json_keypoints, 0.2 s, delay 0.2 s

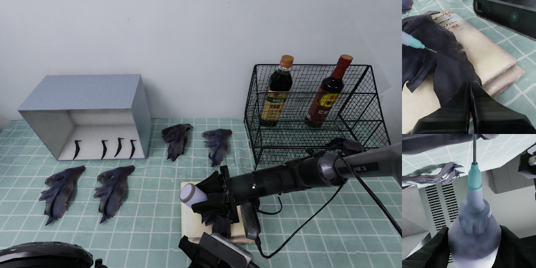R 251 37 119, -9 96 -25, -98 -3 21, 43. L 194 -19 32, 72 -46 -52, -53 -85 1, 0. Camera 26 38 561, 69 -2 -72, -2 -100 1
{"right": {"points": [261.6, -78.7, 149.1, 281.6, 38.2, 112.5, 220.3, 36.0, 125.9]}, "left": {"points": [107.3, 35.6, 94.2, 188.7, -27.8, 32.0, 199.2, -10.8, 31.8]}}

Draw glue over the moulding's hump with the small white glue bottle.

{"right": {"points": [288.0, -75.6, 149.9, 308.3, 41.4, 116.7, 251.9, 39.6, 124.7]}, "left": {"points": [107.2, 35.6, 94.5, 188.6, -27.8, 32.3, 199.2, -10.8, 32.1]}}
